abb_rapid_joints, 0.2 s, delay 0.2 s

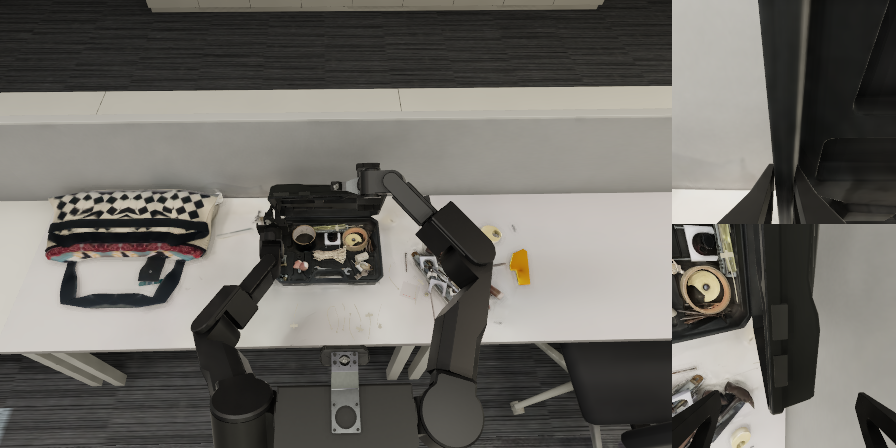R joints -92 17 76 -59 -49 47 73, 638 -87 330, 55 -1 -83, 83 0 55, 88. L joints 48 -23 -58 61 56 30 15, 698 213 159, 99 0 10, 0 -100 0, 12. Camera -128 25 1306, 55 -2 -84, -2 -100 1
T_ROB_R: MoveAbsJ [-92.4,17.3,76.4,-59.4,-49.5,47.1,73.3], vmax, fine, tool0;
T_ROB_R: g_MoveTo 87.8;
T_ROB_L: MoveAbsJ [48.1,-22.7,-57.6,61.1,55.7,29.8,15.3], vmax, fine, tool0;
T_ROB_L: g_MoveTo 11.5;

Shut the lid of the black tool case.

T_ROB_R: MoveAbsJ [-92.4,17.4,76.3,-59.4,-49.5,47.0,73.0], vmax, fine, tool0;
T_ROB_R: g_MoveTo 89.2;
T_ROB_L: MoveAbsJ [47.6,-23.0,-57.6,61.9,55.5,30.0,15.1], vmax, fine, tool0;
T_ROB_L: g_MoveTo 0.0;
